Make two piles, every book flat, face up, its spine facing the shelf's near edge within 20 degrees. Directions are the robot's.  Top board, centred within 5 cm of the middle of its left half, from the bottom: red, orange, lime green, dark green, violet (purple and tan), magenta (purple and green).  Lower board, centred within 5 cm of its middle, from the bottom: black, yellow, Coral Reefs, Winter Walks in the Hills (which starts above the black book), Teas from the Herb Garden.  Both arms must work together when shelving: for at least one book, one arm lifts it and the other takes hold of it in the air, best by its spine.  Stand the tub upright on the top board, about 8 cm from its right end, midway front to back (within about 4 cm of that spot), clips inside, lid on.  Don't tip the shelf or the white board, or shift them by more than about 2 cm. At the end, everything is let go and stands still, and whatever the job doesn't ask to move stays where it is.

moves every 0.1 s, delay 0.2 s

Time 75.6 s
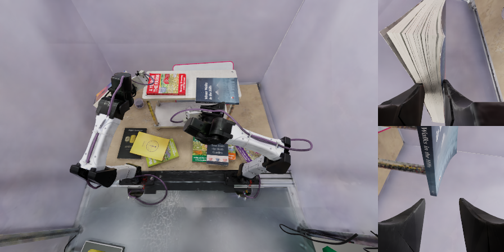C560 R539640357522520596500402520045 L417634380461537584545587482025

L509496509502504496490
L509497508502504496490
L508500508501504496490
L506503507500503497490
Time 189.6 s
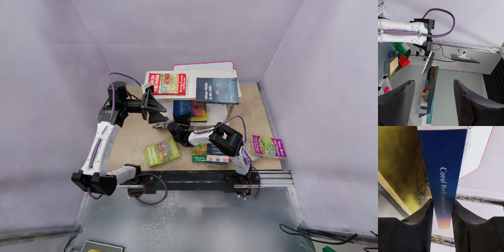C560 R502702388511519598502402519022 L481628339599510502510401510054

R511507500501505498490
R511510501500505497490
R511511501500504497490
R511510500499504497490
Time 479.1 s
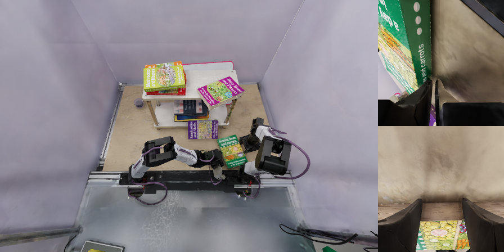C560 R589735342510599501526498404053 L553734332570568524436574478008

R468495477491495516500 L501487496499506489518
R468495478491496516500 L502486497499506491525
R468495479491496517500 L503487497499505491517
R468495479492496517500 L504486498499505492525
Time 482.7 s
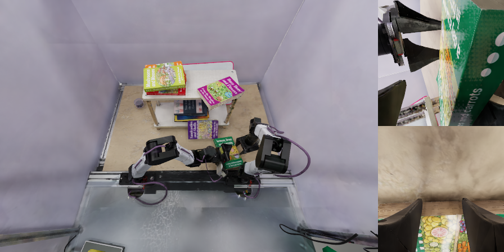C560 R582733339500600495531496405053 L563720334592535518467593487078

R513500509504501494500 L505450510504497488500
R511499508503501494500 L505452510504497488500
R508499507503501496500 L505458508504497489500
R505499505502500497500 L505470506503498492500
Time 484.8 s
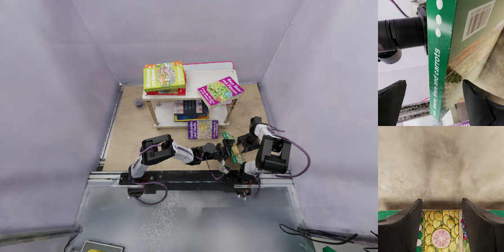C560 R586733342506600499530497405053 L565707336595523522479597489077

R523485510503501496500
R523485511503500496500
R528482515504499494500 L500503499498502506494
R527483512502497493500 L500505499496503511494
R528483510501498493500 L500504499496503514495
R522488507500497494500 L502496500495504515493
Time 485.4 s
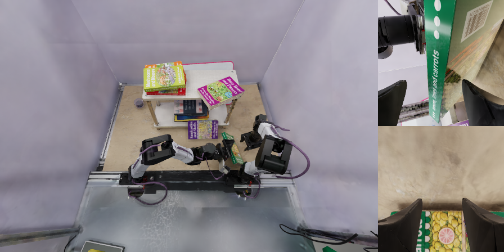C560 R591729346508600503527500404053 L564710336594527521475596489074

R513494501499497496500 L506483500494506514493
R507500497497497497500 L509473500493507514488
R506500497497497498500 L507471500493507516492
R506500498498498498500 L504476499493507518488
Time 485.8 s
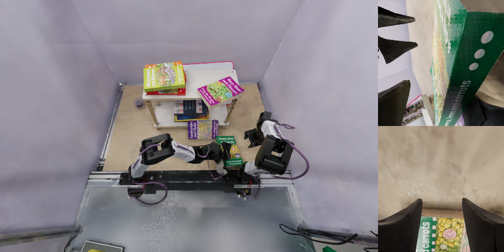C560 R596726348512599505527502404053 L563719336585551516451586483064

R506500498498498498500 L500483498492508520493
R505500499499498498500 L498487497494507515495
R504500500 L498492497496505509500
R502500501 L495500495497504505482
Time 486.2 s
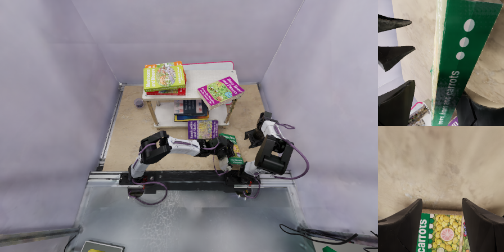C560 R596726348513599504528501404053 L564715337576564509439576480053

R501500502 L496500495499503501482
L498497496499503498469
L498497496500503496481
L498495497500503495469
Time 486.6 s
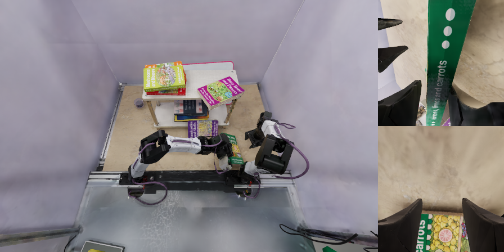C560 R597726348514599504529499404053 L562716336571570507433571479034

L496495496499501495477
L495494497499501497478
L495493497498501498478
L496492497498501499478
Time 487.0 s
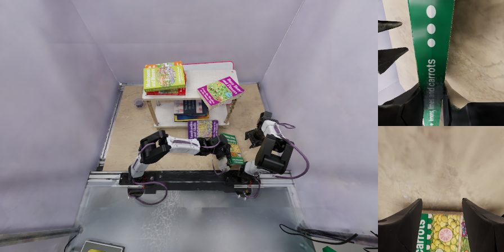C560 R597726348514599504529499404053 L562717336574567507435574482022

L496492497
L496492497
L496492497
L496492497
L496492497
L497492497
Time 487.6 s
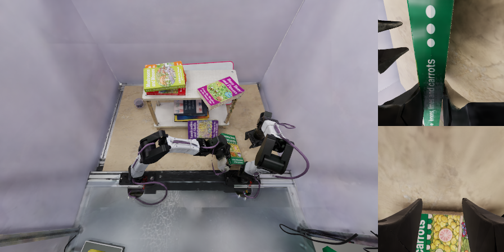C560 R597726348514599504529499404053 L562717336575566507435574483022

L499493498
L501494499
L502495499
L503495500
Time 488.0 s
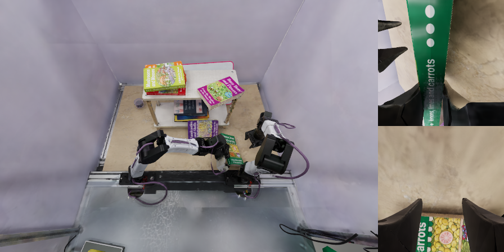C560 R597726348514599504529499404053 L560717335574567505434573482022

L503495500
L503495500
L503496500
L503496500
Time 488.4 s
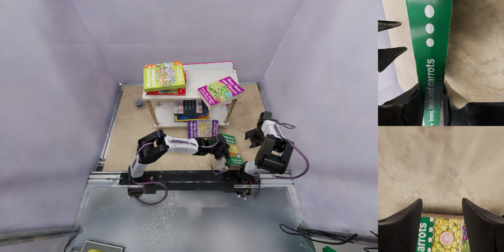C560 R597726348514599504529500404053 L560717335574567505435573481022

L503496500
L503496500
L503496500
L503496500
L503496500
L503496500
L502496500
L502497501
L502497501
L502497501
L502497500
L502497501
L502482507501500494490
L502467513501500489490
L502454518502500484490
L502443524503499480490
L496439515505497482490
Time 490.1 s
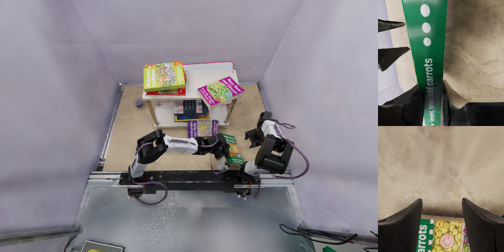C560 R597726348514599504529500404053 L561714335576565503437575480021

L491440503505496485490
L478442487506493491490
L468442478506489494490
L458446475507486498490
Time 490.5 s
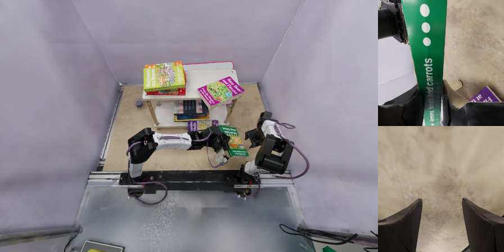C560 R597726348514599504529500404053 L559697340585553507449584479021

L452451476507484501490
L445459486507481503490
L441467493507478505490
L437473498508477507490
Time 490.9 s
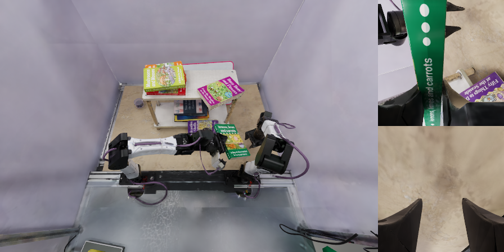C560 R597726348514599504529500404053 L548675330588545515458588479021

L436475499508476507490
L436473503509476507490
L436468507510476505490
L439460514511475504490
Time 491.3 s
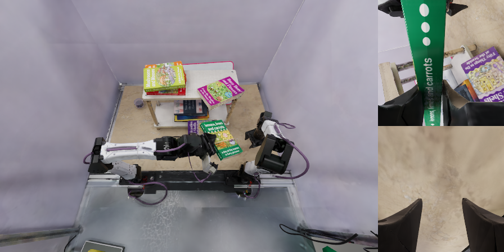C560 R597726348514599504529500404053 L531661325584544530462589477021

L441449519513475501490
L446440525514474499490
L449438530515473498490
L454440537516472499490
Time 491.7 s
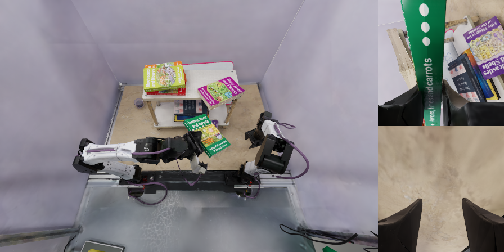C560 R597726348514599504529500404053 L513645326577541549466591477021

L458442541516472500490
L461446549515471501490
L463449556514469502490
L476469545512475504490
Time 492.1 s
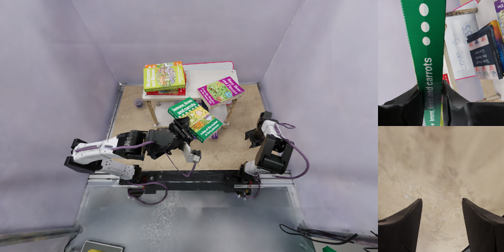C560 R597726348514599504529500404053 L502628332570531564478595479021

L489488528509483507490
L500502512506491509490
L505504507505494508490
L505504507504494507490
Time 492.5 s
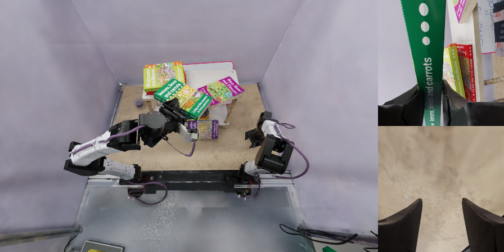C560 R597726348514599504529500404053 L493616344557523579485597482021

L505504507504494507490
L505504506503495506490
L502501504503496504490
L497497502502497501490
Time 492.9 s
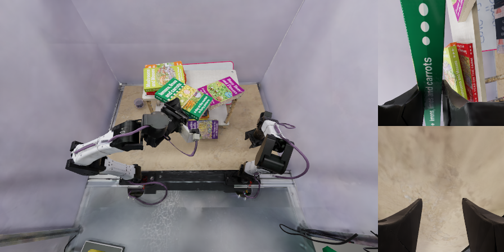C560 R597726348514599504529500404053 L495618345554524580481597484021

L495494501
L496495500
L498496499
L499496499
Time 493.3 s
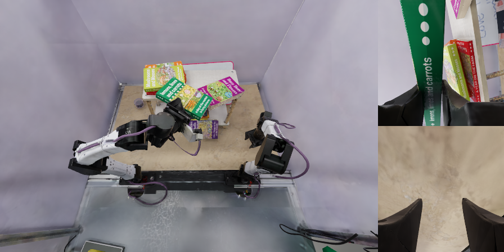C560 R597726348514599504529500404053 L495619346550524583477596485021

L499496499
L499497499
L500498499
hold
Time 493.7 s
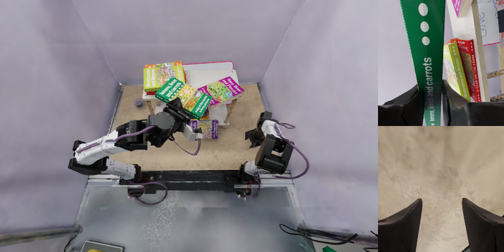C560 R597726348514599504529500404053 L495618346550524583478596485021

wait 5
L502501499
L496495512501496499490
L490489525502491498490
L484483537503487497490
L486486534503487498490
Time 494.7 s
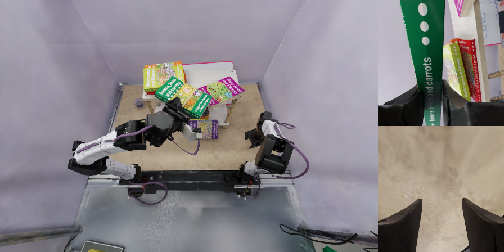C560 R597726348514599504529500404053 L494617347550523583480597485021

L489491536503488499490
L492497537502488500490
L490497544502486500490
L491497538501488500490
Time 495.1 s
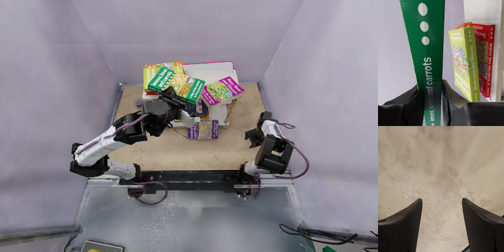C560 R597726348514599504529500404053 L488612356540518590487598486021

L491496537502490499490
L490495537502490498490
L487494544503488497490
L489496538502489498490
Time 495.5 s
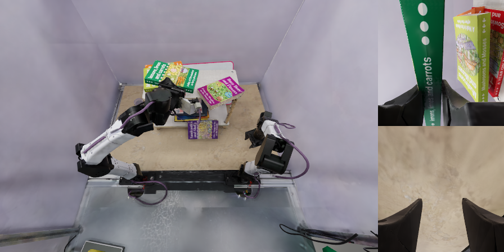C560 R597726348514599504529500404053 L484611368528517595490598486021

L491497538502490498490
L490497538502491498490
L485494545503489497490
L486496538503490498490
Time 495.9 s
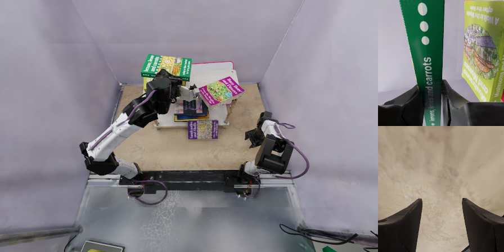C560 R597726348514599504529500404053 L479609379517514598495599487021

L492512532502493499490
L498526525501496500490
L499530522
L499536519
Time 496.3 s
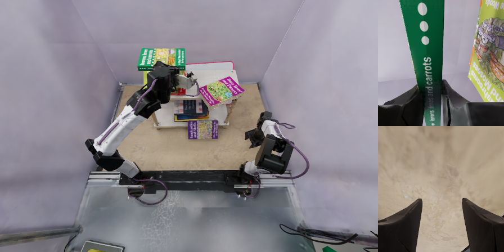C560 R597726348514599504529500404053 L474608389506511599500599489021

L497529514
L497523510
L496517507503500498490
L494511506503500498490
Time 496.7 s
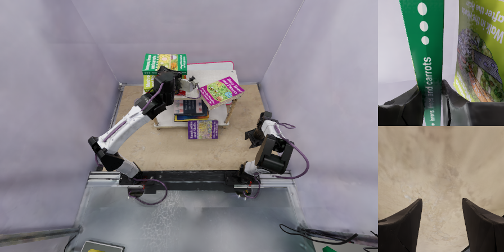C560 R597726348514599504529500404053 L476619394505513599498599487021

L493509505503500498490
L494508505
L494510504
L495511504
